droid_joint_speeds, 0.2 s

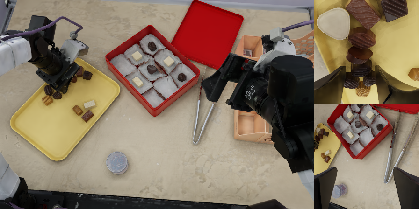R joints 18 57 60 -35 -5 28, 282 -177 263, 76 34 -56, 8 -90 -43, 87. L joints -3 112 75 -41 6 33, 370 289 22, 17 -12 -98, -58 -81 0, 48. Camera -3 -43 808, 38 2 -92, 7 -100 1

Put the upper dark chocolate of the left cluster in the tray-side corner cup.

[0.00, 0.00, 0.00, 0.00, 0.00, 0.00, 0.00, 0.01, 0.00, 0.00, 0.00, 0.00, 0.01, 0.45]
